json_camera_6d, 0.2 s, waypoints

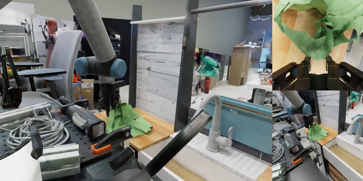R -125 111 948, 11 98 19, -59 21 -78, 27. Camera 505, 0 -96 -28
{"arm": {"position": [-0.125, 0.111, 0.948], "rotation": [0.802, 0.026, -0.596, -0.587, 0.213, -0.781], "gripper": 0.027}}

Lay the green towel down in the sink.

{"arm": {"position": [-0.125, 0.107, 0.949], "rotation": [0.804, 0.052, -0.592, -0.587, 0.222, -0.778], "gripper": 0.000}}
